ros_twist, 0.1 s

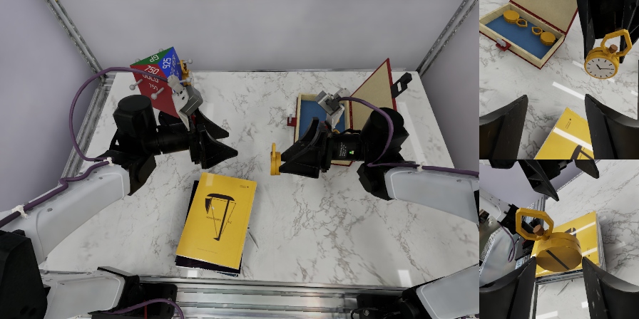R 280 -33 191, 2 100 0, 80 -2 -60, 51. L 319 88 204, 32 -93 -16, -90 -36 26, 64. Camera -3 24 704, 48 7 -87, 5 -100 -5

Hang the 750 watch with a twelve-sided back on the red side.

right_twist: {linear: {x: 0.000, y: 0.000, z: 0.000}, angular: {x: 0.00, y: 0.00, z: 0.00}}
right_gripper: {position: 0.038}
left_twist: {linear: {x: -0.057, y: -0.096, z: -0.042}, angular: {x: -0.34, y: -0.32, z: -0.97}}
left_gripper: {position: 0.080}
